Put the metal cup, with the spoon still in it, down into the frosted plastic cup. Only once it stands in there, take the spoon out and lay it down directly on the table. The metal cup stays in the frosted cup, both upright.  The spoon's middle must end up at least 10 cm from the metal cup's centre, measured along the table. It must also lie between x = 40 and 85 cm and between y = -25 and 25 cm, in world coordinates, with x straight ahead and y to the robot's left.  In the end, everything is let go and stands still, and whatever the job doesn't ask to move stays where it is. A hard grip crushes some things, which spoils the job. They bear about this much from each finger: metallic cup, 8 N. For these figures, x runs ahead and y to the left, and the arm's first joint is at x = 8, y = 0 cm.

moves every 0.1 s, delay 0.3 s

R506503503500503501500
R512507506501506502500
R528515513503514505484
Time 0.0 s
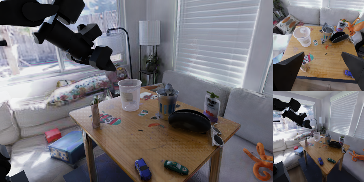C522 R472535385556564553569500428086

R540522519503520508484
R551528524504526510479
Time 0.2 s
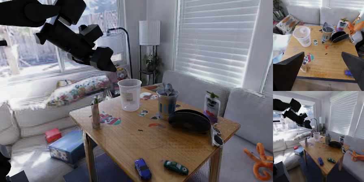C522 R473536386556564552568501426086

R556530527505528510490
R559532527505530510477
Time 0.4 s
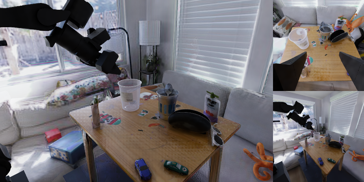C522 R479540389559566547559505419070

R559532527504529511492
R552528525504527510480
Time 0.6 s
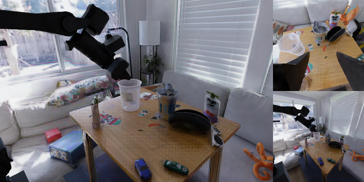C522 R490546394562569537542510410054

R547526522504524509495
R532518515503517506489
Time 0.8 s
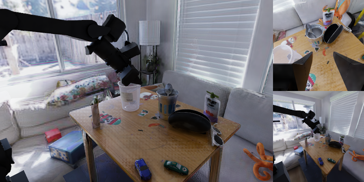C522 R502553399564573526522515404039

R520511510502511503500
R509504505501504501500
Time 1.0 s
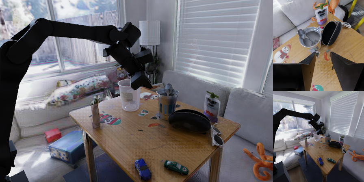C522 R512559404562577516502518402027

R504500502
hold
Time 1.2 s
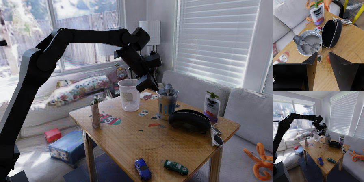C522 R518563406561579510491520402022

hold
hold
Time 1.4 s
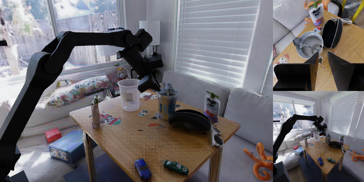C522 R519564407561579509488520403020

hold
hold
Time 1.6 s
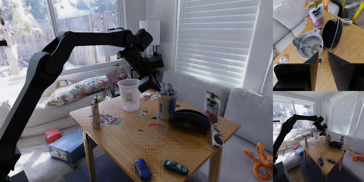C522 R519564407560579509488520403020

R504503500
R509506501
R516513503
R522519503500501499500
